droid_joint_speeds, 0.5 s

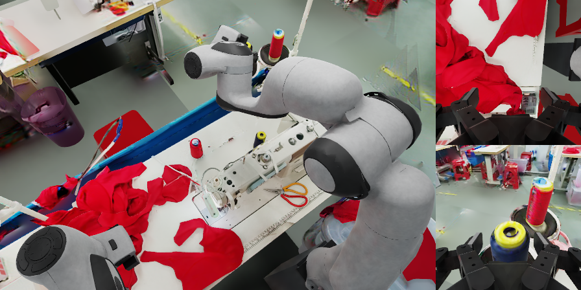R joints 4 22 -5 -98 -70 121 65, 717 -428 338, 30 -82 -49, -94 -33 -1, 70. L joints 1 -40 0 -154 0 113 45, 324 265 297, -3 1 -100, -100 0 3, 85. Camera 143 91 1037, 40 -28 -88, -57 -82 0

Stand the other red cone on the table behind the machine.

[-0.12, -0.29, -0.01, -0.18, 0.07, 0.28, -0.35, 0.18, 0.00, 0.00, 0.00, 0.00, 0.00, 0.00, 0.00, 0.00]
